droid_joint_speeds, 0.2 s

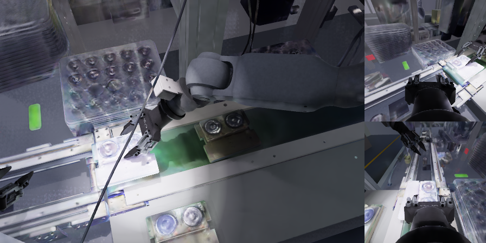R joints -144 -61 101 83 71 -17 -38, 507 119 68, 0 74 -68, 100 -1 -1, 63. L joints 113 -14 -83 -114 -70 36 20, 480 357 121, 69 -39 -61, -49 -87 0, 55. Camera 120 76 778, 50 -15 -85, -28 -96 0

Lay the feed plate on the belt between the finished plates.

[0.07, 0.33, -0.07, 0.12, -0.11, 0.11, -0.20, 0.53, 0.07, 0.00, -0.06, 0.00, -0.01, -0.02, 0.00, 0.45]
